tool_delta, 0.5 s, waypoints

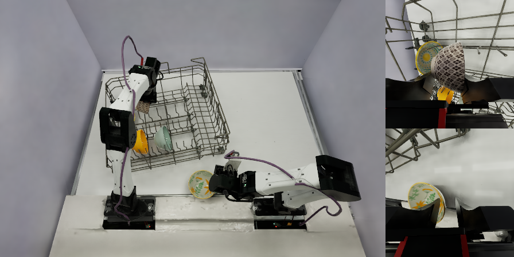R 99 925 272, -27 76 59, 94 34 0, 42. L -241 826 613, -39 86 33, 92 35 18, 59. Camera 966, 0 87 50, 100 0 0

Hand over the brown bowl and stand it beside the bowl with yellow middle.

R495493499504497500501 L494508516499497502459
